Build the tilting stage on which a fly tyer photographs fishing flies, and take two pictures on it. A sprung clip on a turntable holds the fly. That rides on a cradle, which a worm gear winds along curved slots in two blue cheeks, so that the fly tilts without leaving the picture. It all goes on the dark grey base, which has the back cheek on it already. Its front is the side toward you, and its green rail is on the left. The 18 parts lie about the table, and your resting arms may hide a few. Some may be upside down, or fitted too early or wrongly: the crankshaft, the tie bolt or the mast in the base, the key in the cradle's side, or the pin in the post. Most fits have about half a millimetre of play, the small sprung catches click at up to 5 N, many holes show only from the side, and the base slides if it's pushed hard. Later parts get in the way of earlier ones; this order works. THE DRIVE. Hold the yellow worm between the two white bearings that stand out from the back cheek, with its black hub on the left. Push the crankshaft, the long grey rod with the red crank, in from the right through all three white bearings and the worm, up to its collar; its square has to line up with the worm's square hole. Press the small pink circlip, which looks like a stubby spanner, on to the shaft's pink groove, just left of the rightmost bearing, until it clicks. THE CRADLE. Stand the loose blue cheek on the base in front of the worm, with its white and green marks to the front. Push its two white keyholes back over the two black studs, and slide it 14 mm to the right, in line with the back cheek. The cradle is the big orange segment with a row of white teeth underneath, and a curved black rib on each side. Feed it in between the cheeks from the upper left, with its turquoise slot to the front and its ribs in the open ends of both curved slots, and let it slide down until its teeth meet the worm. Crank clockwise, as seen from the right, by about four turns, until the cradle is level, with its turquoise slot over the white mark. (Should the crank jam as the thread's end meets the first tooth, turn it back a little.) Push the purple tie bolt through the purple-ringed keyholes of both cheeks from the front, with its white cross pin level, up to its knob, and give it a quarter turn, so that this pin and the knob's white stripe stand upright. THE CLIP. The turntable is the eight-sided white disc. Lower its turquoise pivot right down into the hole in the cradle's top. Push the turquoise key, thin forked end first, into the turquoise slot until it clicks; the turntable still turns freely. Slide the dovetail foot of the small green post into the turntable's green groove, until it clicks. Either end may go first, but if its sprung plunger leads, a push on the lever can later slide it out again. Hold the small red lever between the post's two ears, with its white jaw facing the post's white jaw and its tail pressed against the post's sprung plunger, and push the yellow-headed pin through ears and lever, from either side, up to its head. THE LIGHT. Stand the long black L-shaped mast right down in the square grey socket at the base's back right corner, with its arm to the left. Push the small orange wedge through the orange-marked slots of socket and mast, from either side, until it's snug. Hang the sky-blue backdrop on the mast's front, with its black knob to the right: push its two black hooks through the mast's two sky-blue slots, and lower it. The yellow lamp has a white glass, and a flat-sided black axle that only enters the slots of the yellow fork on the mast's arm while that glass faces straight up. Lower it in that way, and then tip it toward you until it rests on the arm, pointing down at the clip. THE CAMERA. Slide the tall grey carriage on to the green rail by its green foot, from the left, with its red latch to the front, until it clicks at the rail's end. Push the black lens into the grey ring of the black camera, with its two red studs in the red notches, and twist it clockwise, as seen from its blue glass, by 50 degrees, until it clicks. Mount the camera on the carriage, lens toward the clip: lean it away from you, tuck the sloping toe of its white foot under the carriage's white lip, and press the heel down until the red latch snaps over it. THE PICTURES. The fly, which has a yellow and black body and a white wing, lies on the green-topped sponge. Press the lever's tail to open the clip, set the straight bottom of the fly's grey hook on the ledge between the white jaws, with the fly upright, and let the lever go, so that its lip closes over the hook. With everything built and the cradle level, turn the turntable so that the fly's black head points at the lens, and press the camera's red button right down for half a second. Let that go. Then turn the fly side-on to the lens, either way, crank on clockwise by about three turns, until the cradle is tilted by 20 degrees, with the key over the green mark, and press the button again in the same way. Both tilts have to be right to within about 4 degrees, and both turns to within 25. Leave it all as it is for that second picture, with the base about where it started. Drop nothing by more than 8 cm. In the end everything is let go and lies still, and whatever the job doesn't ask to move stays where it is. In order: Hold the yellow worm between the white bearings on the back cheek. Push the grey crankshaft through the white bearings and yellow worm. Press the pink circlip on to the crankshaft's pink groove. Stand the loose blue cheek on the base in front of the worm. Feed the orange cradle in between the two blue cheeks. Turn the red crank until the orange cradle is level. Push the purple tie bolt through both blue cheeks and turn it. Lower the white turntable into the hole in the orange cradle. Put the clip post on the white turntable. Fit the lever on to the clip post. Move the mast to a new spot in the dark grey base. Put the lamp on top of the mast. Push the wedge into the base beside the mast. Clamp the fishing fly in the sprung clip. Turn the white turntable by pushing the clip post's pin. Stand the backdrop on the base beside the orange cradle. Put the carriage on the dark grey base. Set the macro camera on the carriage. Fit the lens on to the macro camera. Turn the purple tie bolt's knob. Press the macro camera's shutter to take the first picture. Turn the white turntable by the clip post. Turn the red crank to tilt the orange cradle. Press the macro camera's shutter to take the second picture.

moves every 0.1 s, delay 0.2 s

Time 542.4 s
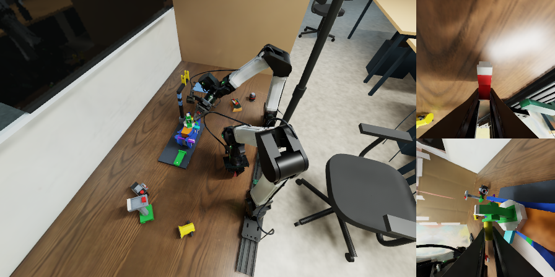C551 R484655400445539426491585552012 L531685346501598480599501512016

L498483506503500501490
L498485506503500501490
L498485506504500501490
L498485506504500501490
L498484506504500501490
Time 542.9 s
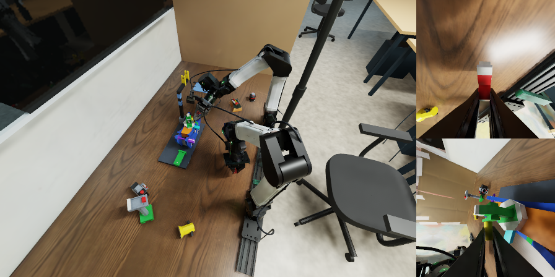C551 R484655399446540426490585552012 L531680346501598480599501512016

L498485506503500501490
L498487506503500501490
L498490506503500501490
L498492505503500501490
L499493505503500501490
